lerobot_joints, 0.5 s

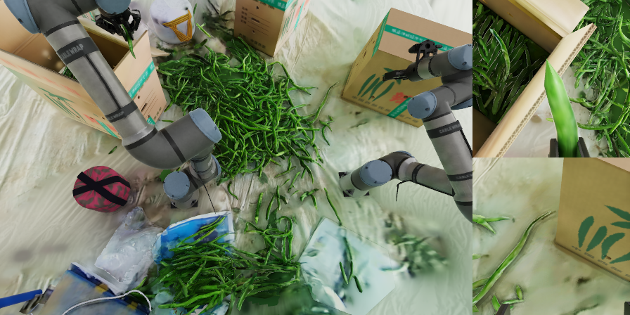R joints -72 -52 -113 -78 81 16, 368 -517 401, 47 -1 -88, 0 -100 1, 87. L joints -58 -87 -47 -127 86 22, 409 537 612, 16 2 -99, 17 -99 1, 17. Camera -261 245 1196, 35 -6 -93, -7 -100 4
{"right_j1.pos": -71.5, "right_j2.pos": -52.3, "right_j3.pos": -113.4, "right_j4.pos": -77.7, "right_j5.pos": 81.0, "right_j6.pos": 15.6, "right_grip.pos": 100, "left_j1.pos": -57.8, "left_j2.pos": -86.8, "left_j3.pos": -47.4, "left_j4.pos": -127.1, "left_j5.pos": 86.3, "left_j6.pos": 22.0, "left_grip.pos": 19}

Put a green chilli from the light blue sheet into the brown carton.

{"right_j1.pos": -71.5, "right_j2.pos": -52.3, "right_j3.pos": -113.4, "right_j4.pos": -77.7, "right_j5.pos": 81.0, "right_j6.pos": 15.6, "right_grip.pos": 100, "left_j1.pos": -46.3, "left_j2.pos": -102.6, "left_j3.pos": -40.6, "left_j4.pos": -117.7, "left_j5.pos": 86.4, "left_j6.pos": 21.2, "left_grip.pos": 19}
